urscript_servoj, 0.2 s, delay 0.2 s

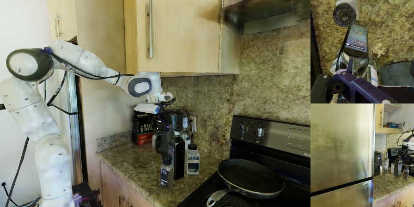R joints -5 -20 -10 -133 2 128 -25, 492 -115 281, 23 2 -97, -14 99 -2, 87. Camera -38 -734 546, 61 78 -14, 78 -62 -1
servoj([-0.0795, -0.3420, -0.1708, -2.3265, 0.0270, 2.2278, -0.4286])
rq_move(1)

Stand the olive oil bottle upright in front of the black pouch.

servoj([-0.1498, -0.4236, -0.1414, -2.4167, 0.0129, 2.4715, -0.1756])
